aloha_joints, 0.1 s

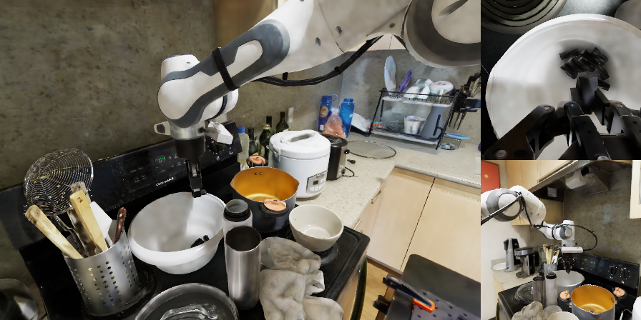R joints 6 31 5 -87 -3 117 -49, 680 125 188, 1 -3 -100, -86 52 -2, 15. Camera 205 443 542, 62 -66 -42, -73 -68 -2
[0.107, 0.549, 0.095, -1.527, -0.048, 2.034, -0.848, 0.19]

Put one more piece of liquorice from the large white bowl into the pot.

[0.040, 0.464, 0.093, -1.648, -0.016, 2.063, -0.954, 0.00]
